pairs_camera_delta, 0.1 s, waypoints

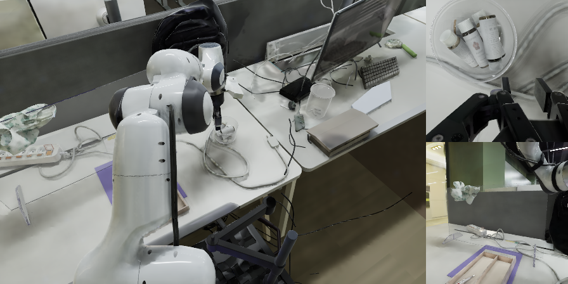R 18 -71 1205, 9 75 66, 14 64 -75, 35. Camera 981, 0 -67 -75

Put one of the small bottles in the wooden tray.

position x=+25 y=-15 z=+25 rotation rx=-2.1 ry=-1.4 rz=-4.2 grip=-1
